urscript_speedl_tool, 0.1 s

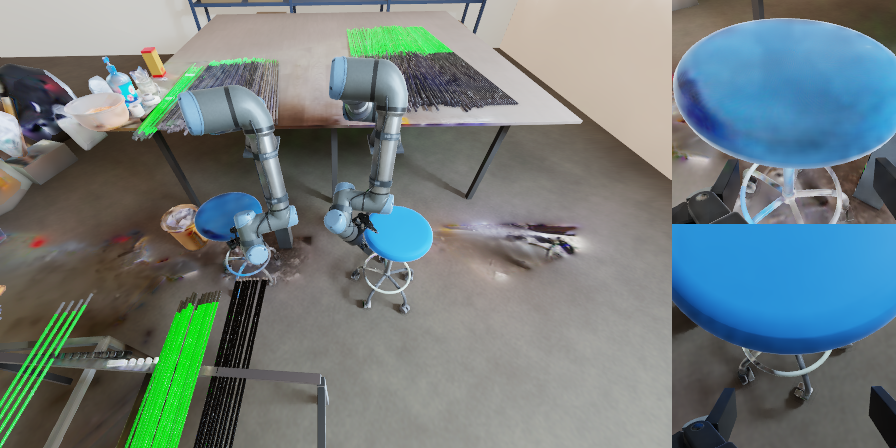R 123 966 696, 43 86 28, 55 0 -84, 88. L -437 965 758, -49 50 71, 82 0 57, 87. Camera 759, 0 76 65, 100 0 0

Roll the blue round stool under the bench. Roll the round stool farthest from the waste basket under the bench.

speedl(in_tool([-0.035, -0.012, 0.067, 0.00, 0.00, 0.00]), a=5) # right
rq_move(0) # right
speedl(in_tool([-0.080, -0.001, 0.052, 0.00, 0.00, 0.00]), a=5) # left
rq_move(1) # left
